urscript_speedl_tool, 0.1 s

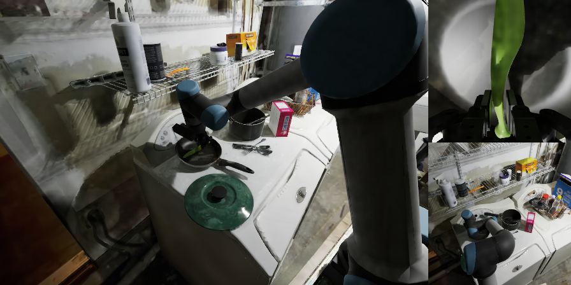R -52 475 669, 11 95 28, -81 -8 58, 14. Camera 537, 1 57 82, 100 -1 0

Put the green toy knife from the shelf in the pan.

speedl(in_tool([-0.002, 0.002, -0.004, 0.00, 0.00, 0.00]), a=5)
rq_move(254)
